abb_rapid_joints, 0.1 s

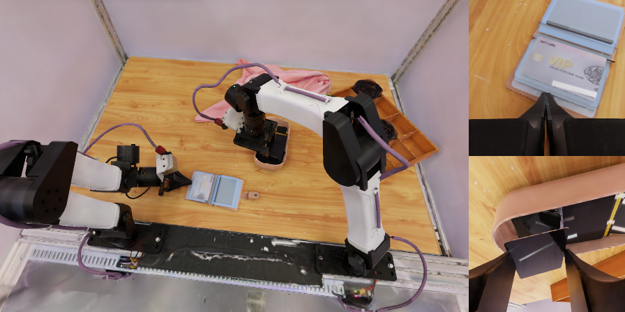R joints 46 124 101 -66 9 -28, 302 -59 71, 12 -10 -99, 95 -29 14, 51. L joints 4 79 6 16 67 57, 181 172 21, 28 -90 -33, -96 -29 -2, 0. Camera -116 -3 714, 50 5 -86, 11 -99 0
T_ROB_R: MoveAbsJ [45.5,123.8,100.8,-66.3,9.1,-27.7], vmax, fine, tool0;
T_ROB_R: g_MoveTo 51.2;
T_ROB_L: MoveAbsJ [4.0,79.0,5.6,15.8,66.6,56.6], vmax, fine, tool0;
T_ROB_L: g_MoveTo 0.0;

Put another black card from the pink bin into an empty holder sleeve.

T_ROB_R: MoveAbsJ [46.9,126.4,107.6,-72.5,7.9,-15.2], vmax, fine, tool0;
T_ROB_R: g_MoveTo 46.5;
T_ROB_L: MoveAbsJ [4.0,79.3,5.6,13.8,64.2,57.1], vmax, fine, tool0;
